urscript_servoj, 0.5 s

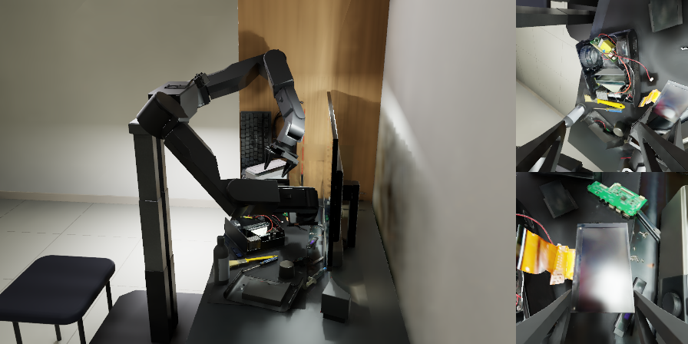R joints -49 18 52 -52 -8 75 8, 465 -58 83, -13 67 -73, 98 20 1, 60. L joints -73 -166 41 91 -52 26 45, 361 20 259, -40 -30 -87, 83 28 -48, 75. Camera 477 -1704 884, -10 93 -34, 99 10 0
servoj([-0.8467, 0.3225, 0.8989, -0.8999, -0.1410, 1.3136, 0.1368]) # right
rq_move(102) # right
servoj([-1.2786, -2.8981, 0.7136, 1.5852, -0.9144, 0.4564, 0.7774]) # left
rq_move(64) # left

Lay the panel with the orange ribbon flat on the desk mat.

servoj([-0.8670, 0.2710, 1.0580, -0.7557, 0.0668, 1.2111, -0.1608]) # right
rq_move(130) # right
servoj([-1.3374, -2.8854, 0.7432, 1.4915, -0.1034, 0.2129, 1.1149]) # left
rq_move(98) # left
